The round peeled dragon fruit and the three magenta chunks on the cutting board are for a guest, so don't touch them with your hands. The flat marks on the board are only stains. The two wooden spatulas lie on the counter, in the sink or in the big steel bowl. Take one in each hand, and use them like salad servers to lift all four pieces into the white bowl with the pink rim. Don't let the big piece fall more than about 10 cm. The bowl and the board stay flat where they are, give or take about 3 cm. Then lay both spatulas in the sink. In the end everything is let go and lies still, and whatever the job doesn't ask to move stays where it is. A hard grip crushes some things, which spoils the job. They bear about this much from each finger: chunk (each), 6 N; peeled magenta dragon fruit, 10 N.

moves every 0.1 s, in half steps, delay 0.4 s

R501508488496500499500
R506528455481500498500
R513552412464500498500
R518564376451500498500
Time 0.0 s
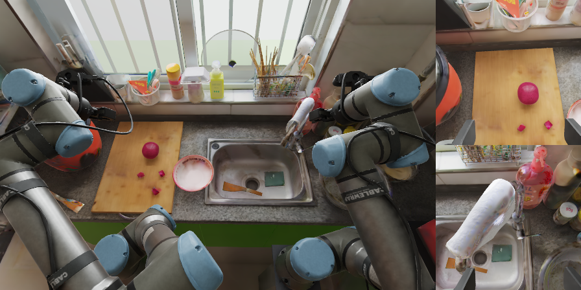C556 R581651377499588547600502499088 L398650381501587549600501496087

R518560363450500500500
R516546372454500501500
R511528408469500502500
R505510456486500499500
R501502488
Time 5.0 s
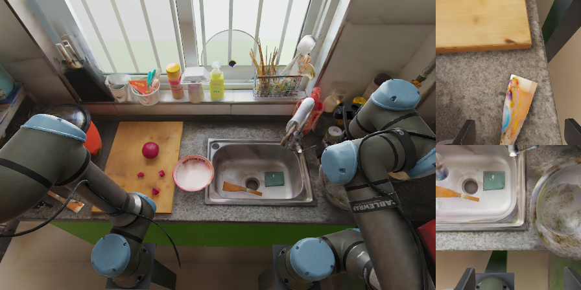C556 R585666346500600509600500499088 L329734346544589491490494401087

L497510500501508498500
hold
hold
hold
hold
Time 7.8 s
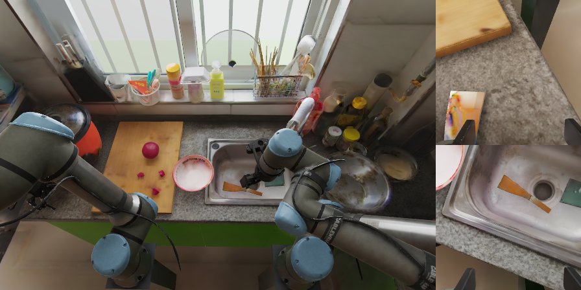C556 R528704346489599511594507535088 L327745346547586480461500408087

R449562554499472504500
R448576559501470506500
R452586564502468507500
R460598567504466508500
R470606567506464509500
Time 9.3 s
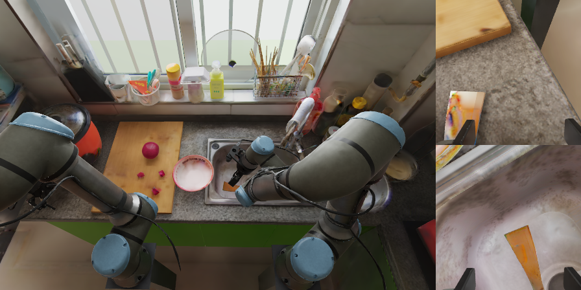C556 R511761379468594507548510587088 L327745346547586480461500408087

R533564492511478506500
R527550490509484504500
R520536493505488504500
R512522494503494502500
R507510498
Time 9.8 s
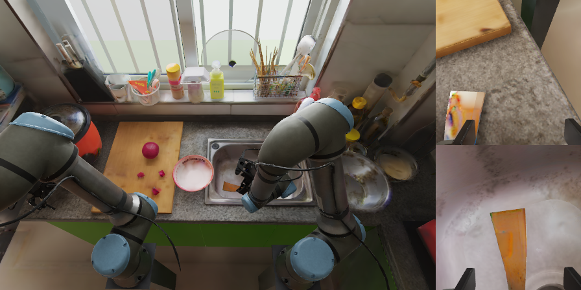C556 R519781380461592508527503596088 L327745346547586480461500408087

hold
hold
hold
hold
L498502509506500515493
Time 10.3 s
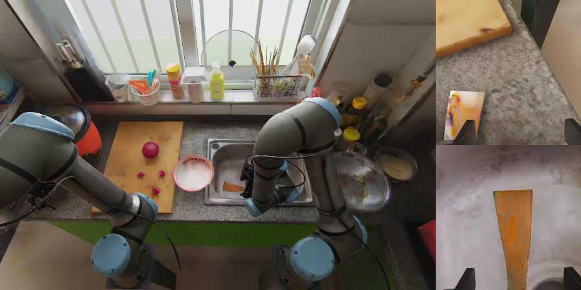C556 R522787379458590509520500598088 L327745346547586480461500408087

L497502518513500530493
L495500524517500540486
L495500524517500540492
L495500524519502542486
L496502525519502542493
L495500524519502542487
L495500524517500540493
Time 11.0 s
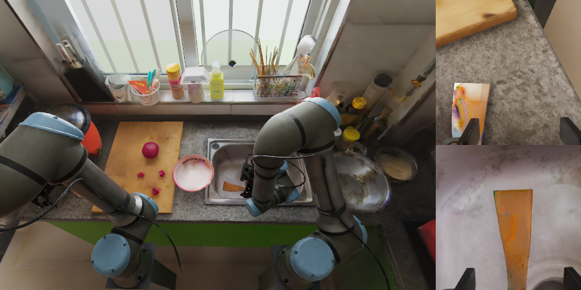C556 R522788379458591508520500598088 L326746349531594487461500408078

L495500524517500540486
L495502526515500536492
L497502520512502527493
L497500518508502519493
L498500516506500515493
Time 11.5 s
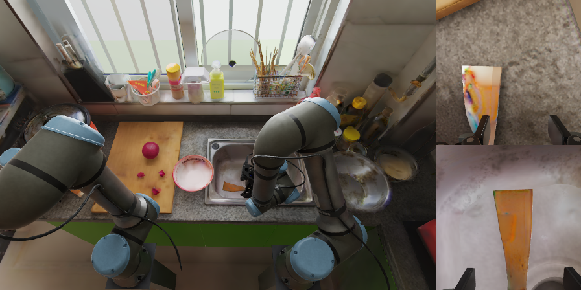C556 R522788379458591508520500598088 L325746354502600500460500408061

L498502519506500515493
L498504516506500512500
L499504514504502511500
L499502512504500511500
L500502510504500508500
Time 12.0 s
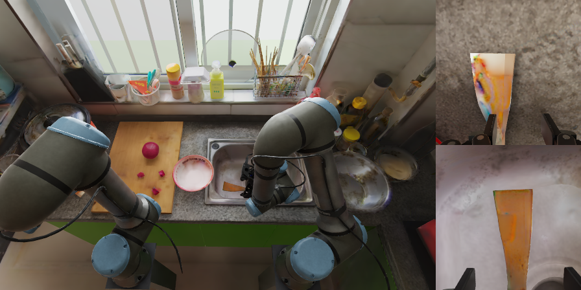C556 R522788379458591508520500598088 L324746358480598509460500409048

L500502507504500508494
L500502510502500507494
L501504508502500507494
L501504508504500505500
L500504507504500505500
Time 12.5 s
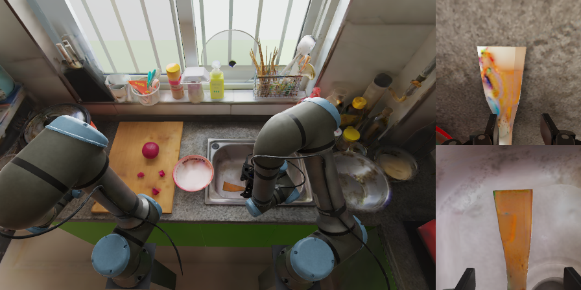C556 R522788379458591508520500598088 L323746361471595513460500409047

L500502507
L500502507502500504500
L501502506502500504500
L501502506502500507500
L501502506
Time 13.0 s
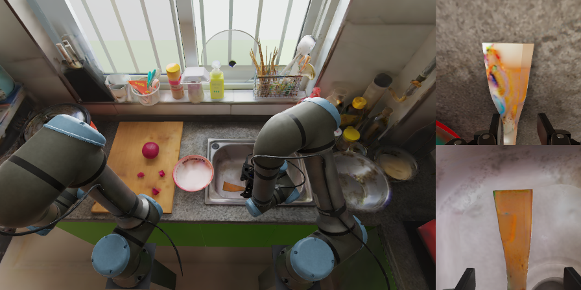C556 R522788379458591508520500598088 L323746363466593515460500409040

L501504506502502504500
L500502507502502504500
L500502507502500507500
L500502507
L501504506502500504500
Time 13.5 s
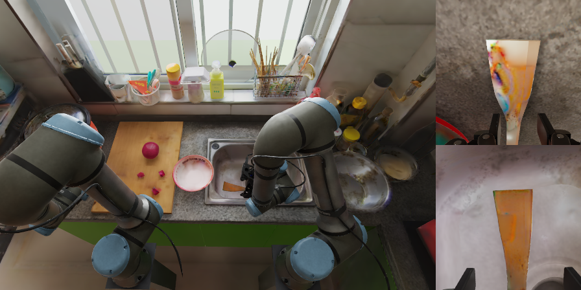C556 R522788379458591508520500598088 L323746365462591517460500409040

L500502503
hold
hold
hold
hold
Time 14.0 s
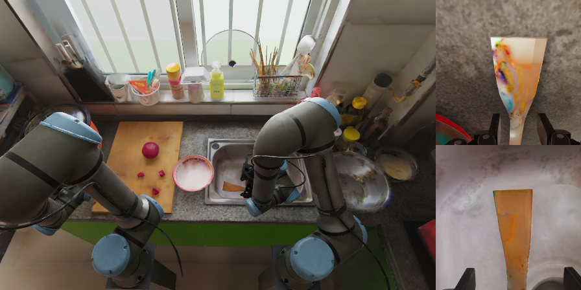C556 R522788379458591508520500598088 L322746366459589518459500409040

hold
R500502500500498500460 L499502502
R497504500500498500460 L499504502
R498506499500500500460 L499506502
R498506499500500500471 L499504502
R498504499500500500486 L499504502
R498504499 L499504502
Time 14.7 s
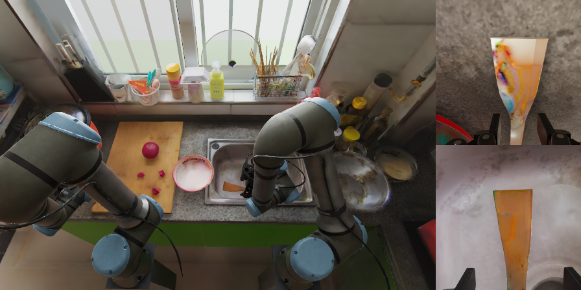C556 R522788379458591508520500598080 L323747366459589519459500409040

R498504499 L499506502
R498506499 L499504502
R498506499 L499504502
R497506500 L500504500
R496506499 L497506500498498499500
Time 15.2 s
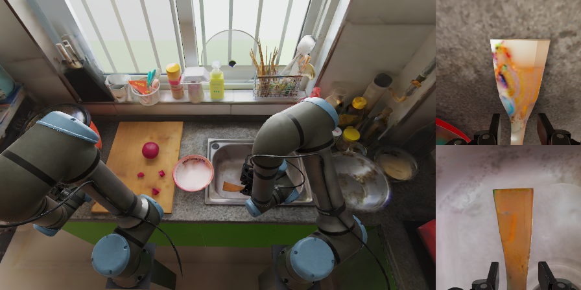C556 R522789379458591508520500598043 L322748366459589519459500409040

R496504499 L497506500
R497504498 L499504502
R498504499 L500502500
R498506499 L500502500
R498506499
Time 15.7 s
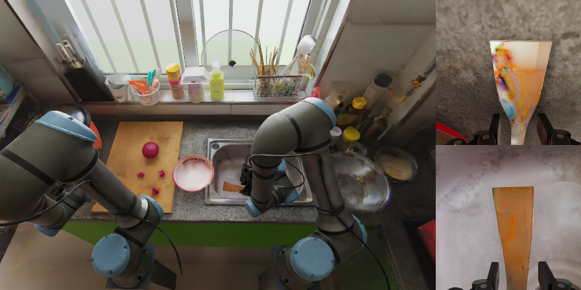C556 R522790379458591508520500598043 L322749366459589519459500409040

R497506500 L500504500
R497504500 L500504500
R499504502 L500504500
L500504500
R500504500
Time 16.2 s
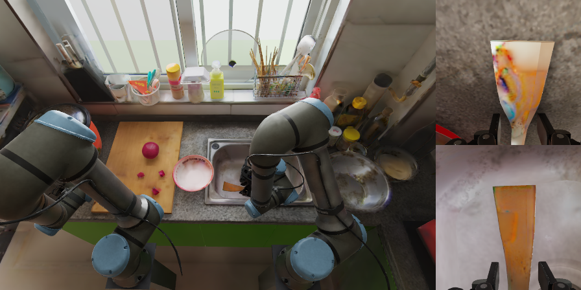C556 R522791379458591508520500598043 L322750366459589518460500409040

L500504500
R500504500
L501504498
R500504500 L501504498
R500500500 L500500500
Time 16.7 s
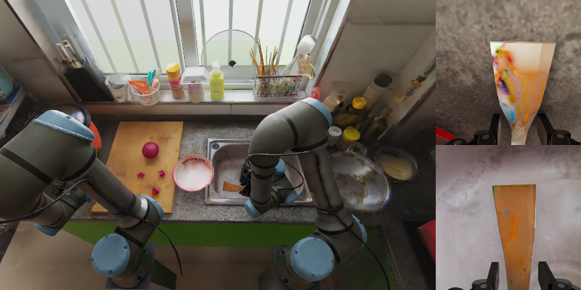C556 R522792379458591508520500598043 L322751366459590518460500409040

hold
R501498498 L500498500
R500496500 L500496500
R500494500 L500494500
R500494500 L497494500
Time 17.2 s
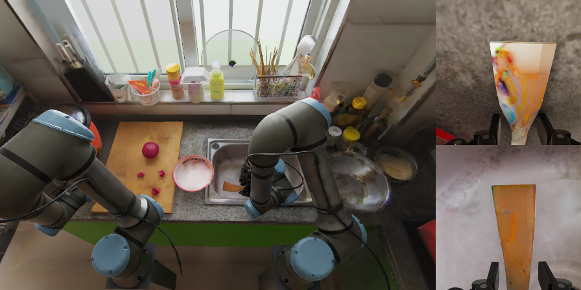C556 R522792379458590509520500598043 L322751366459589518460500409040

hold
hold
hold
L500500500
hold
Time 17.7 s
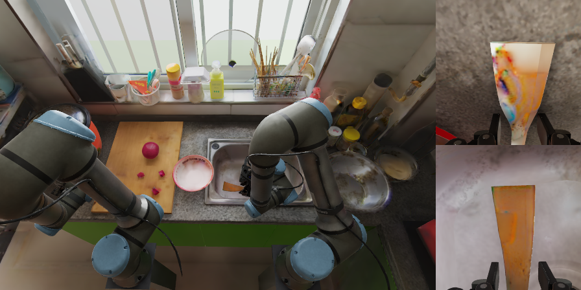C556 R522792379458590508520500598043 L322750366459590518460500409040

L500502500
L500504500
L500506500
L500506500
L500504500
L501504498
L501504498
L501506498
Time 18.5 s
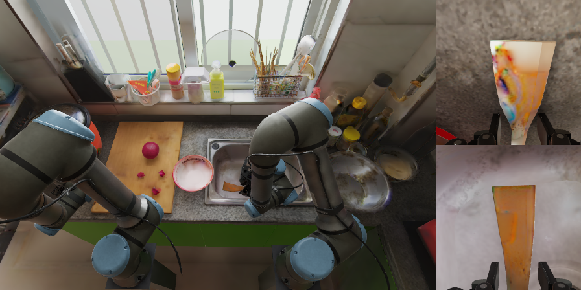C556 R522792379458591508520500598043 L322751367459590518460500408040

L500500500
hold
L500498500
hold
hold
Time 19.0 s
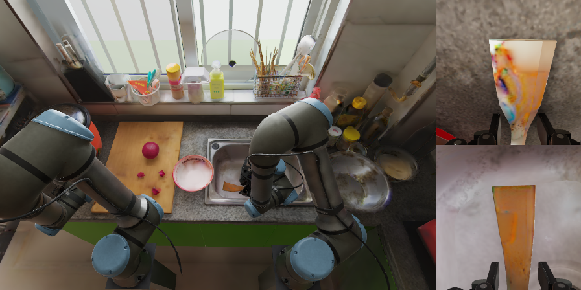C556 R522792379458591508520500598043 L321751367459589518460500408040

hold
hold
R500504500
R500506500
R500504500500500500460 L500500500502500501460
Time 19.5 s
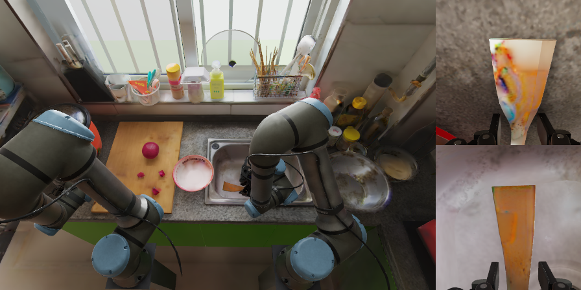C556 R522792379458591508520500598043 L321751367459590518460500408040

R499502502500500500460 L500500500502500501460
R499502502500500500460 L501500498500500500460
R499502502500500500472 L503502500498500499475
R500502500500500500473 L503502500498500499475
R500502500500500500473 L502502501500500500475
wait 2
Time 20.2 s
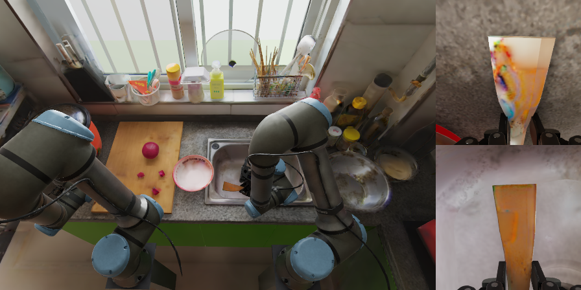C556 R522792379458591508520500598028 L321750367459589518460500408025

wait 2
R500490500 L503500492498498493490
R500478500 L505498486495496486490
R500466500 L507496480494494481490
R500466500 L506492482496494482490
R500466500499496494490 L505494484495492484490
R499466502500494487490 L504498485495492484490
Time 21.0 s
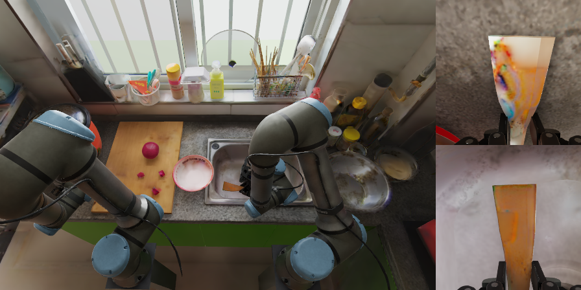C556 R522792379458591508520500598028 L321750366459590517460500408025

R499466502500492483490 L502500487495490484490
R498466503500492483490 L502500487496492482490
R498474503500494487490 L502500491495492486490
R498472503500492487490 L502500491495494486490
R498472503499492484490 L503500490495492486490
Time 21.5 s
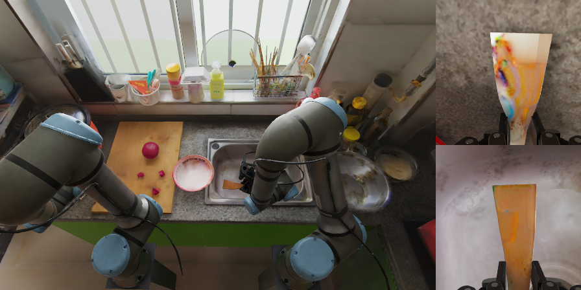C556 R522785379461592507518500598028 L323750362472595511465500406025

R498464503500490483490 L502500487495492484490
R496466505500492483490 L504500485495490484490
R498474503500494487490 L503500490497492488490
R496474505500494487490 L503500492498492486490
R499472504499492484490 L502500494498490486490
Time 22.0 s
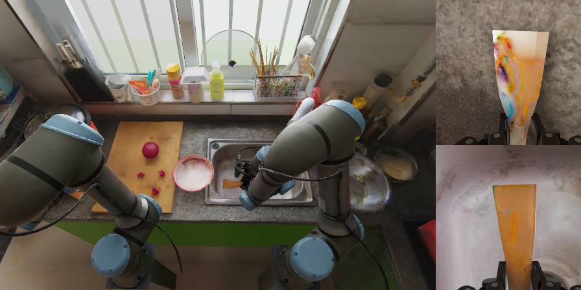C556 R522778379474597504511499599028 L324750359485599505471500404025

R499464504500490483490 L503498492498488483490
R498464503499490482490 L504500491498488483490
R498472503500494487490 L502500494498492486490
R496474505500494487490 L504502495498492486490
R499472504501494486490 L504500498500490487490
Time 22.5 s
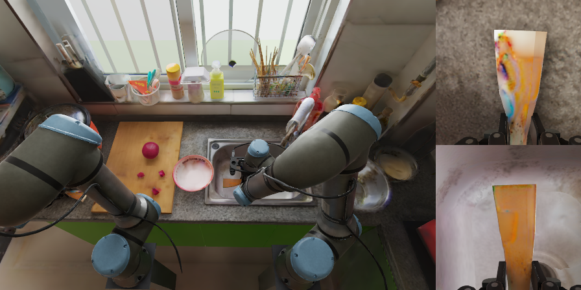C556 R521772380485599503506498600028 L325750357496600502477501403025

R496466505500490483490 L504500495499488484490
R496464505499490482490 L504500495499486484490
R496474505500492487490 L502500497500490487490
R495474506499494492490 L504500498500490487490
R495474506499494494490 L502500497500492487490
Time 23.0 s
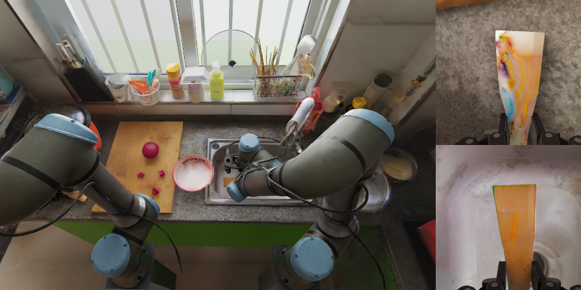C556 R521765380498600501499499600028 L327750355509600500485501401025

R492466507499492494490 L502500497499488484490
R492466507502490494490 L504500498501488486490
R494466508502490494490 L504500498500488487490
R494468508501492496490 L504500498500490487490
R493468510501492498490 L503500500498490486490
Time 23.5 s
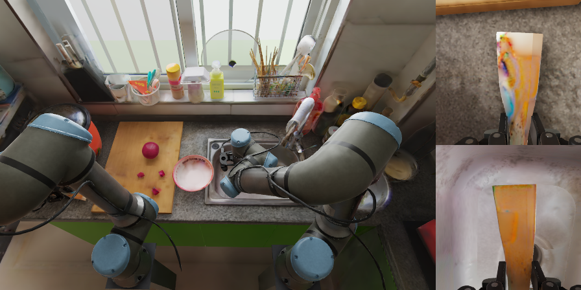C556 R521759381507600500493500600028 L328750354520598500493501400025

R493468510500492500490 L503500500499490484490
R492466511500490500490 L504502498500490487490
R493466510500490500490 L504500498500490487490
R494474508500494500490 L503502500500492490490
R494476508500494500490 L502500501500490490490
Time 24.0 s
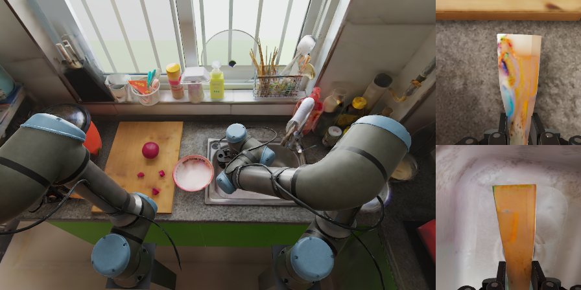C556 R520752383511599502487500599028 L329749354531595501502501400025

R491474508500494500490 L503502500503490490490
R493468510502490501490 L503500500503486490490
R492466511502490501490 L504500501504488488490
R492466511500490500490 L504500501503486490490
R493474510500494500490 L502502501503490492490
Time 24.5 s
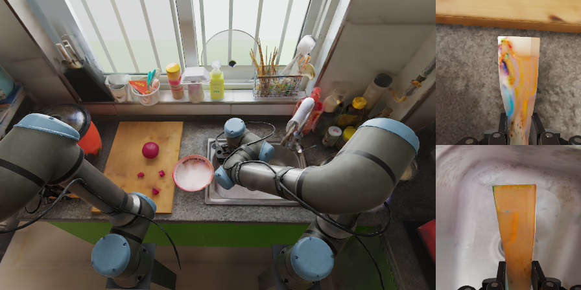C556 R518746385511599502481500598028 L330749353540592504509500400025

R494476508500494500490 L502502501503490492490
R494474508500494500490 L503502502504490491490
R493468510500492500490 L506500502504488488490
R493466510500492500490 L503500502503486490490
R492468511502490501490 L503500502503486490490
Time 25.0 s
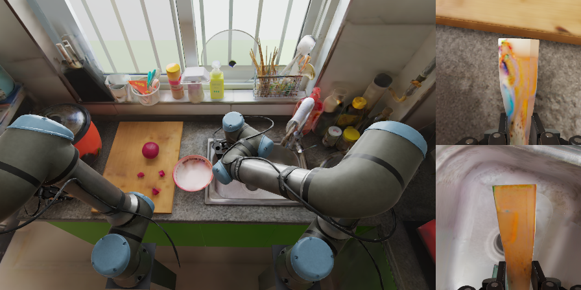C556 R517739387511599503474500597028 L331749353546588510518502402025

R493474510502492501490 L502502501503490492490
R494476508502492501490 L503502502503490492490
R494472508500494500490 L503502502503490492490
R492466511500492500490 L505500504503486490490
R492466511501492498490 L505500504504486488490
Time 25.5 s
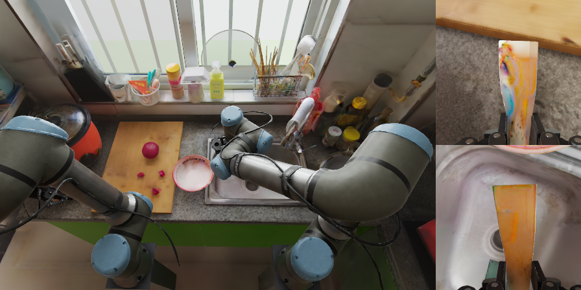C556 R515733388511599503469500595028 L332749354552584516526502403025

R493468510501490498490 L505500504504486488490
R492476507500492500490 L502502501503490492490
R492474507500492500490 L502502501503490492490
R494472508500494500490 L503502502503490492490
R493466510500492500490 L506502502503486490490
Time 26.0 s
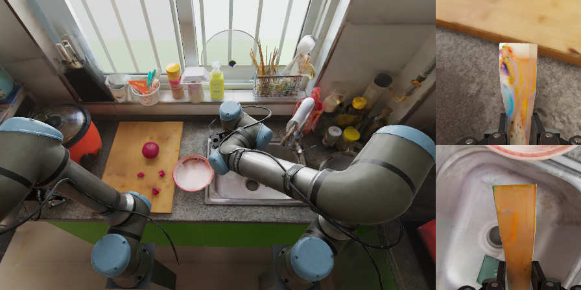C556 R514726390511599505463500593028 L334748354557579524536502407025

R492468511502492501490 L508502503503486490490
R492468511502490501490 L508502503504486488490
R496476509500494500490 L505502504504490491490
R490456513500488500490 L519478504503490492490
R486436519500484500490 L537454508502490491490
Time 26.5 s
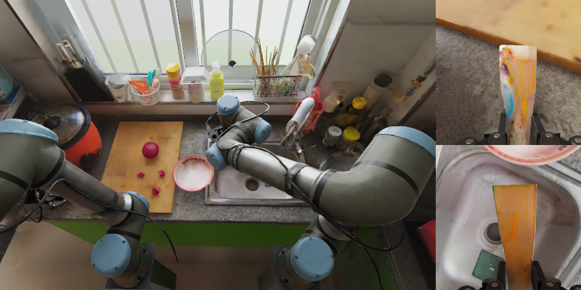C556 R512720392511599505457500590028 L334748355560574530544502410025

R488446516500486500490 L537450508502492494490
R494476508500494500490 L522468504
L512482501
L510484503
L508486503
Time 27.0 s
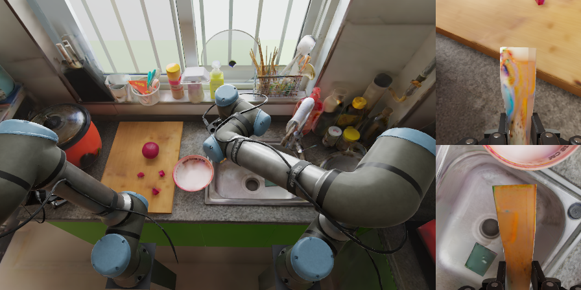C556 R510712394511599506450500587028 L338744356562569537550500414025

L508488503
L509490502
L509490502
L506492502
L506492502
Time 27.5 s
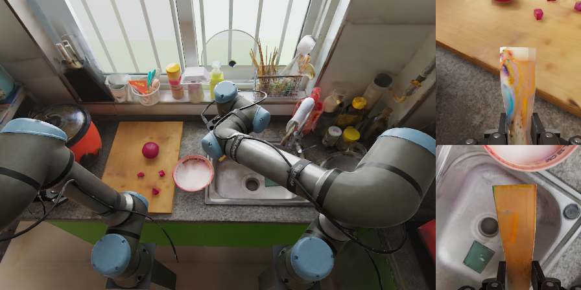C556 R510709395510599507448500585028 L342738356563568538552500414025

L506494502
L506494502
L503496502
L503496502
L503496502
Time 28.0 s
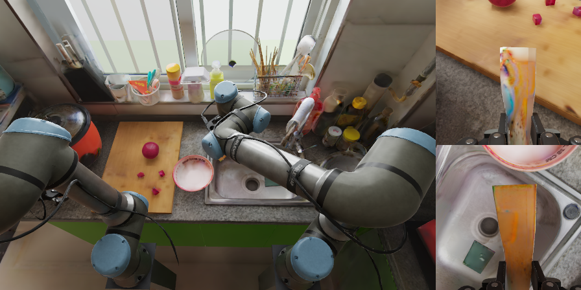C556 R510709395510599507448500585028 L344736357563568538552500414025

L503496502
L503496502
L504496501
L504496501
L504496501
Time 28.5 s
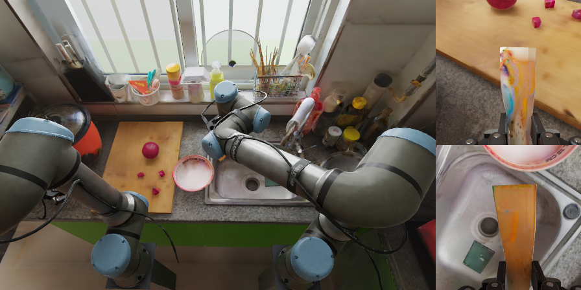C556 R510709395510599507448500585028 L344735357563568538552500414025

L502496501
L503496502
L503498502
L502498501
L502498501
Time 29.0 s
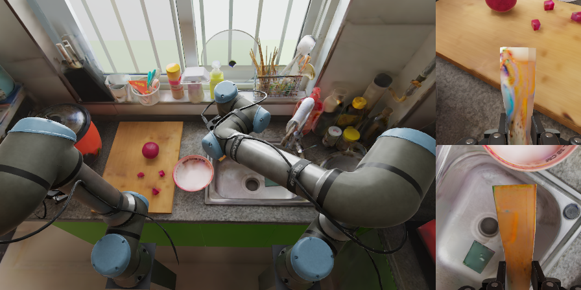C556 R510709395510599507448500585028 L345734357563568538552500414025

hold
hold
hold
hold
L506500502498500503490
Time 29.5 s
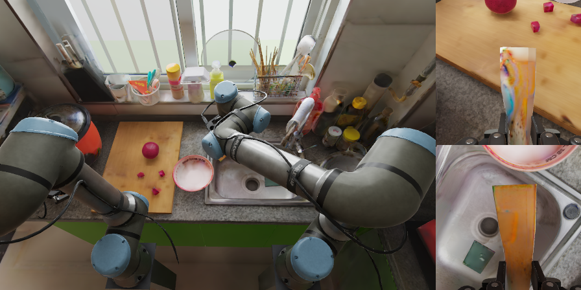C556 R510709395510599507448500585028 L346733357563568538552500414025

L525500506491500506490
L552500511482500514490
L576500515474500521490
L592500514471498528490
L600502510472494534490
L601506506475490536490
L594508501481488538490
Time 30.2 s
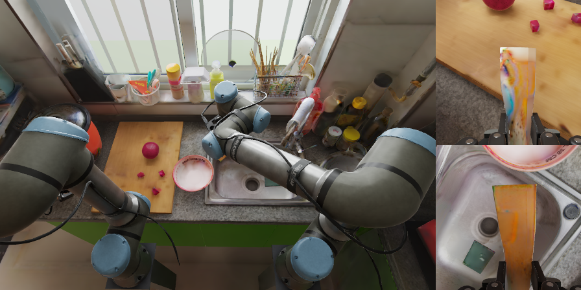C556 R510709395510599507448500585028 L350733358560572535552498414025

L582508497485486536490
L569506494492486534490
L552506494496488525490
L531504496499492514490
L512502497500496507490
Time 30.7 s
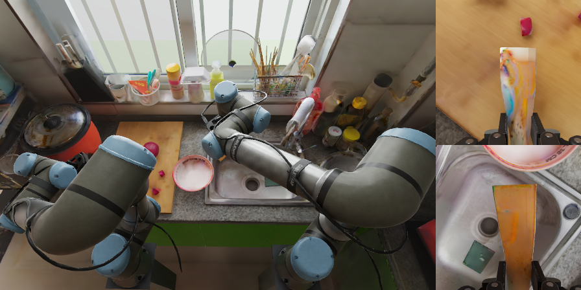C556 R510709395510599507448500585028 L371733360537590520557495418025

L503500500
hold
hold
hold
hold
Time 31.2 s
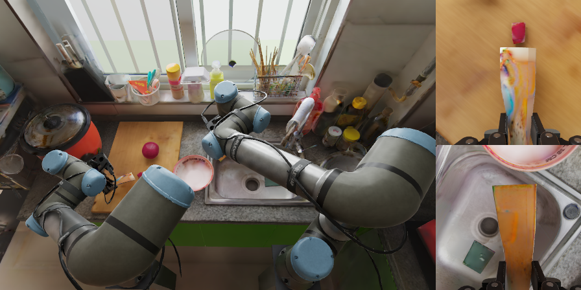C556 R510709395510599507448500585028 L382734359519596519564503423025

R478500506
R416504519501498498490
R330512533503496500490
R253530530503492500490
R208550513503492500490
R303540500
R303554482502496497490
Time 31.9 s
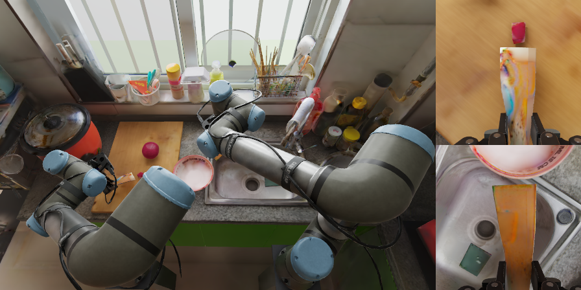C556 R501710398511599507447499585028 L382734359518596519564503423025

R304564465501496498490
R261578448503494500490
R348558456
R431528476
R483510492
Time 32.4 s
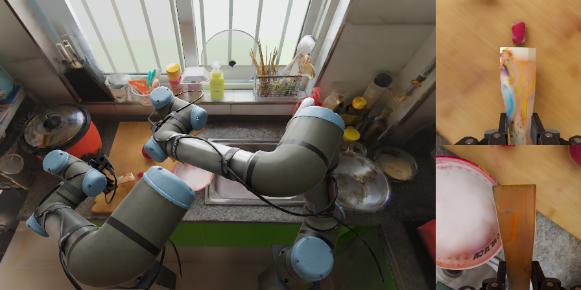C556 R451719399511599510443498582028 L382734359518596519564503423025

hold
hold
hold
hold
R502508497499502502490 L500506503500502500490
